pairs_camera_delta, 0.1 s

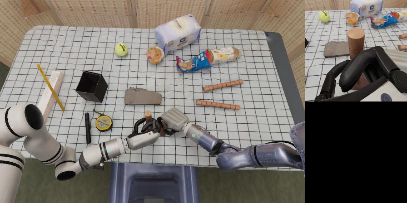R 48 125 737, -50 59 63, -55 -78 29, 10, tips -5 96 111, -20 107 139, -22 77 84, -37 81 73, -51 82 59. L -14 70 631, 12 -57 82, 99 12 -7, 22, tips -4 93 120, 16 115 145, 16 79 82, 31 83 70, 47 86 60. Camera 739, -1 -36 -93

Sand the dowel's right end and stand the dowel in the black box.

R: position x=+1 y=+2 z=+1 rotation rx=-0.4 ry=+0.3 rz=-0.1 grip=+1 index index_x=+0 index_y=+0 index_z=+0 | L: position x=+5 y=+3 z=-1 rotation rx=+0.6 ry=-0.7 rz=-0.2 grip=-22 thumb thumb_x=+0 thumb_y=+0 thumb_z=+0 index index_x=+0 index_y=+0 index_z=+0
